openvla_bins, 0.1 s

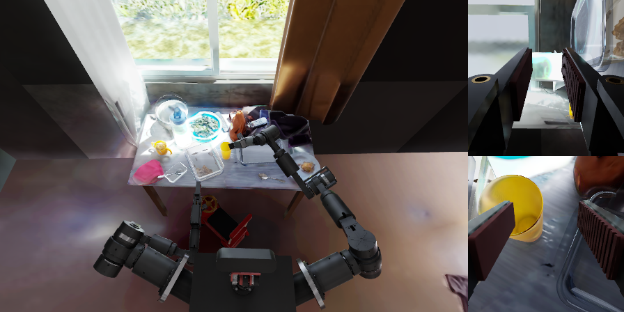R 3 -73 1489, -34 1 94, 88 -35 32, 54. L -190 160 1331, 0 -85 53, -2 53 85, 26. Camera 1381, 2 -53 -85

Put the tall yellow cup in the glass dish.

128 127 127 128 128 128 168 128 128 128 128 128 128 84
